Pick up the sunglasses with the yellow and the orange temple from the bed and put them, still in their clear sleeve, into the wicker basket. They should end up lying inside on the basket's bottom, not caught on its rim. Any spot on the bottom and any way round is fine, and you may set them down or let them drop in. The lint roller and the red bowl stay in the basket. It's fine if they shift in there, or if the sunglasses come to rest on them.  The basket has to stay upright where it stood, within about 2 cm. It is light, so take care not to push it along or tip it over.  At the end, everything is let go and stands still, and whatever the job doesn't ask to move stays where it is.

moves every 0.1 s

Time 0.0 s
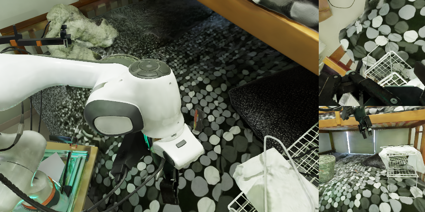C552 R512660309517595476519521596088e380600336

R503509512500495501500
R506518524501491501500
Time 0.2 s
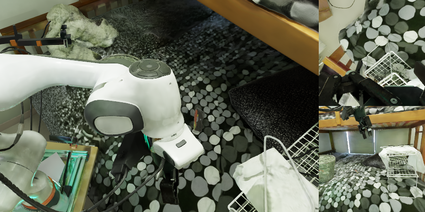C552 R512661310517596476518521596088e380600336

R509526534501486502500
R509522530501488501500
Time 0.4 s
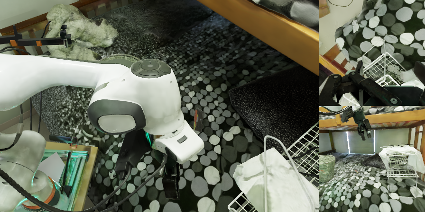C552 R512664315518596477512521597088e380600336

R510524531502487501500
R511524533502486501500
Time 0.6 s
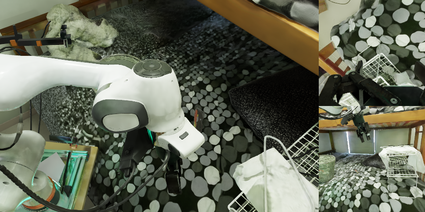C552 R513668319518596478507521598088e380600336

R512527537503484502500
R510522530502487501500
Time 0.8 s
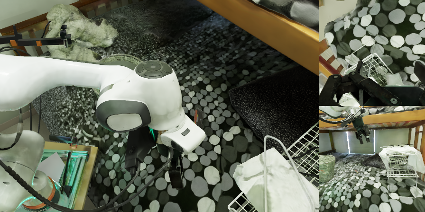C552 R514671324519596480500520598088e381600335

R511523531502487501500
R512524533502486501500
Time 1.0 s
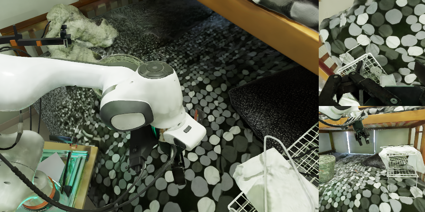C552 R515675328519596481494520598088e383600335

R513527538503484502500
R511522531502487502500
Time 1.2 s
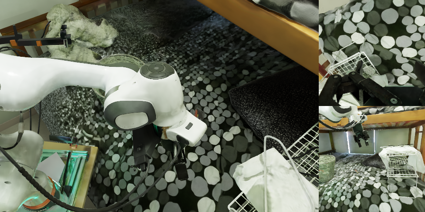C552 R517678333520597483487519597088e384600335

R512523532502487502500
R513524534502486502500
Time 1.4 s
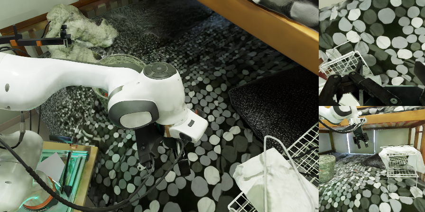C552 R518681337520597485481519596088e386600335

R513527539503484502500
R511522531503487501500
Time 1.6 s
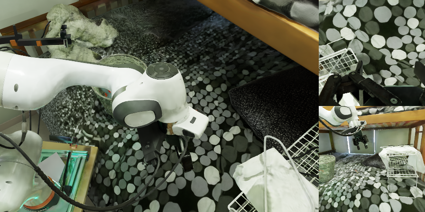C552 R519685342520597487474518595088e389599335

R512523532503487501500
R513524534502486501500
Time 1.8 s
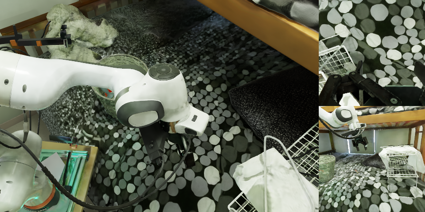C552 R520688346520597489469517593088e391599335

R513526539502484502500
R511521532502487502500
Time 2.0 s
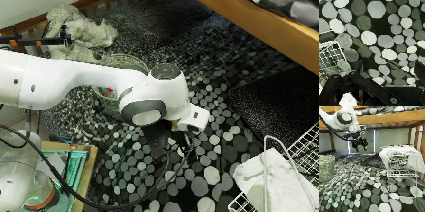C552 R521692351520598490462517591088e394599335

R512522534503487502500
R514523535503486502500
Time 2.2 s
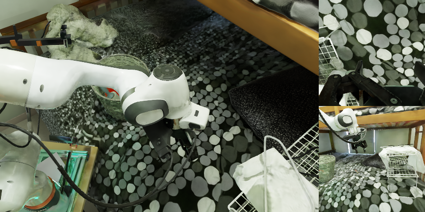C552 R522695355519598492457516589088e396599336

R516525540503484502500
R515520533502488501500
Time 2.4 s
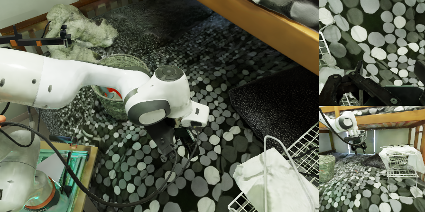C552 R523699360519598494451515586088e399600336

R517520535503487502500
R518520537503486502500
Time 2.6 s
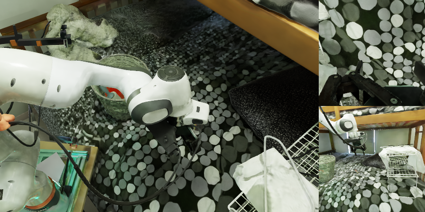C552 R524702364518598495446514583088e403600337

R520523541503484502500
R518518534503488501500
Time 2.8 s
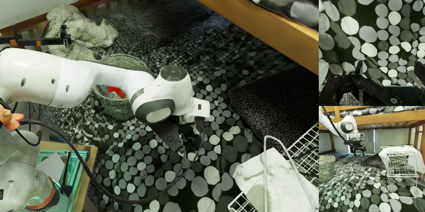C552 R525705369518598497440513579088e406601337

R518520536503487502500
R519521538503486502500
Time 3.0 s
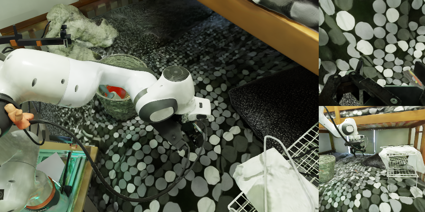C552 R526709373517599498436512575088e410601338

R521523543503484502500
R518518536503488502500
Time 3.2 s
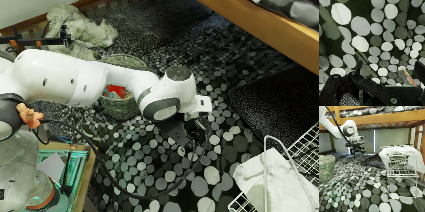C552 R528712378516599500430511571088e414602339

R519520537503487502500
R520521539503486502500
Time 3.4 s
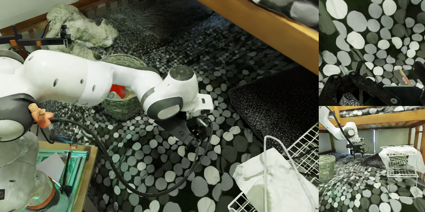C552 R529715383515599501426510567088e418604340

R521523543503484502500
R519518536503488501500
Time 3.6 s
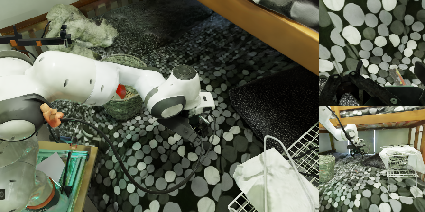C552 R530717386514599502423510563088e421605341

R520520538503488501500
R521521539503486502500
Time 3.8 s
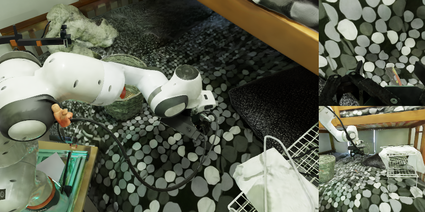C552 R532721392513599504418508557088e426607342

R522523543503484502500
R520518536502487501500
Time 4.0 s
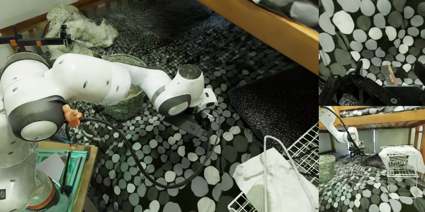C552 R533724397511599506415507551088e430609344

R521520537502487501500
R522520539502486501500
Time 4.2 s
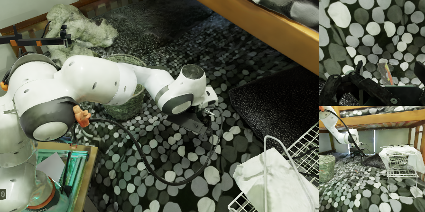C552 R535727402510599507412505547088e434612345

R523522543502484501500
R521518534501487501500
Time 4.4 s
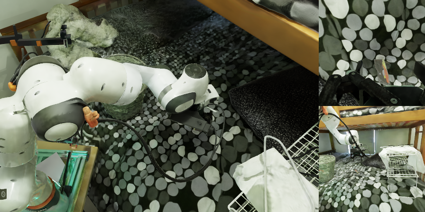C552 R536730408509599509409504541088e438615347

R522520535501487501500
R522521536501486501500
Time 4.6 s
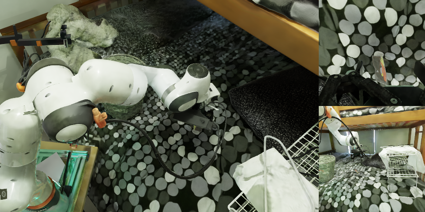C552 R538733412508599511407504536088e441618348

R523522541501484502500
R519517533500487502500
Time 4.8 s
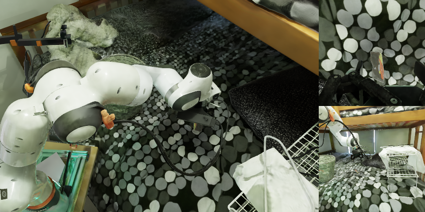C552 R540736417506599512404503529088e445621350

R521518534500488502500
R522519536500489501500
